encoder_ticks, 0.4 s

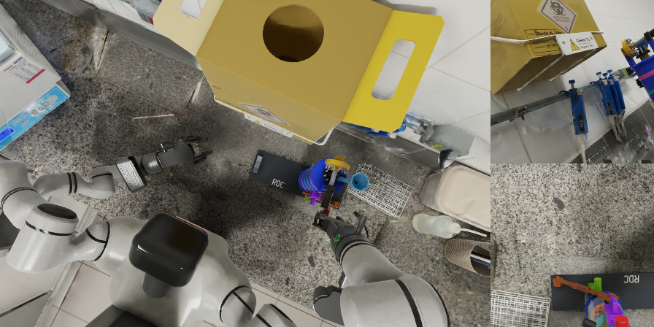R joints -26 -4 -29 -103 -41 -91 30, 241 -274 324, 21 -2 -98, -9 100 -3, 30. L joints 1 -78 155 98 145 -52 -148, 292 73 168, 64 -75 14, -64 -63 -44, 32. Camera 216 -84 933, 10 4 -99, 41 -91 0
1755,2003,1720,880,1582,1012,2387,30,2064,1163,3815,3164,3692,1459,368,32

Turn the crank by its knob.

1797,1987,1752,990,1601,890,2378,30,2064,1163,3815,3164,3692,1459,368,33
